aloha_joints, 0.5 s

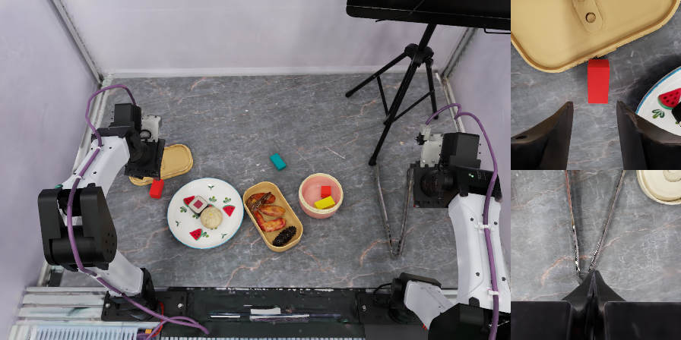R joints -12 60 56 -59 -5 -10, 216 -335 157, 47 0 -88, 0 -100 0, 0. L joints 3 92 64 -42 2 8, 325 322 78, 35 -1 -94, -9 -100 -2, 40. Camera -169 7 969, 49 3 -87, 1 -100 -3
[0.053, 1.608, 1.115, -0.725, 0.027, 0.148, 0.48, -0.203, 1.041, 0.976, -1.026, -0.088, -0.172, 0.00]

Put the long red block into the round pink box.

[0.057, 1.616, 1.087, -0.701, 0.053, 0.170, 0.48, -0.203, 1.041, 0.976, -1.026, -0.088, -0.172, 0.00]
